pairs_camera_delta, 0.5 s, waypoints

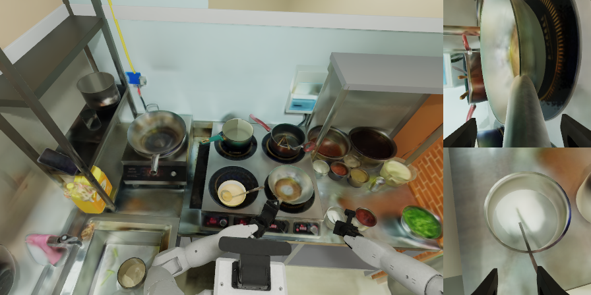R 628 410 1252, 19 -1 98, 95 25 -18, 31. L 271 298 1190, 58 -28 76, -19 86 47, 65. Camera 1209, 2 -64 -77

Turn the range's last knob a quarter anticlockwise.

R: position x=-109 y=+29 z=-43 rotation rx=+3.9 ry=-6.9 rz=-6.3 grip=+21 | L: position x=-1 y=-2 z=+0 rotation rx=-1.0 ry=-0.3 rz=-0.1 grip=+1
